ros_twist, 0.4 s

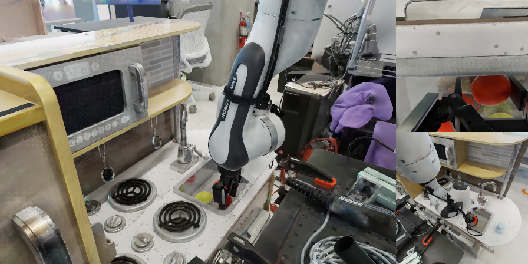R 527 -142 -43, 0 -1 -100, -4 100 -1, 58. Camera 223 405 524, 53 -70 -48, -80 -61 0

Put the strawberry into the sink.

twist: {linear: {x: -0.002, y: 0.001, z: 0.047}, angular: {x: 0.00, y: 0.00, z: 0.00}}
gripper: {position: 0.058}
